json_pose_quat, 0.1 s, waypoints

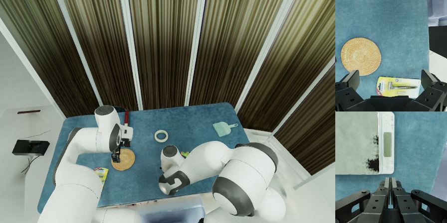R 276 -5 68, 0 -1 -100, -96 -27 0, 1. L 323 252 298, -3 0 -100, -100 1 3, 85. Camera -128 33 1139, 66 -3 -75, -4 -100 1
{"right": {"position": [0.276, -0.005, 0.068], "rotation": [0.003, 0.797, -0.604, 0.003], "gripper": 0.001}, "left": {"position": [0.323, 0.252, 0.298], "rotation": [0.010, 0.703, -0.711, -0.012], "gripper": 0.085}}

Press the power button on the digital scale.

{"right": {"position": [0.276, -0.005, 0.066], "rotation": [0.004, 0.797, -0.604, 0.001], "gripper": 0.000}}
